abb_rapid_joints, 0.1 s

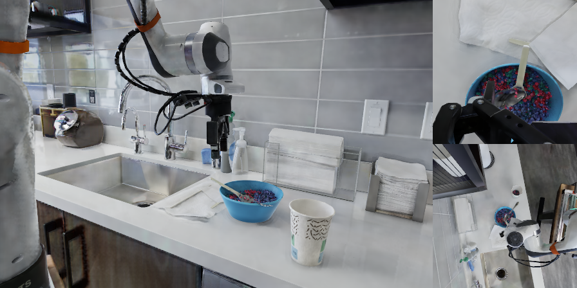R joints -1 7 21 -127 -9 135 80, 518 178 157, 4 -6 -100, 81 58 0, 87. Camera 12 -418 358, 62 75 -21, 77 -63 3
MoveAbsJ [-0.6,6.5,20.9,-127.1,-8.6,135.0,80.2], vmax, fine, tool0;
g_MoveTo 87.3;

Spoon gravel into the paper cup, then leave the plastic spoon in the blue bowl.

MoveAbsJ [-0.4,7.0,20.9,-127.6,-9.0,135.9,81.1], vmax, fine, tool0;
g_MoveTo 47.8;
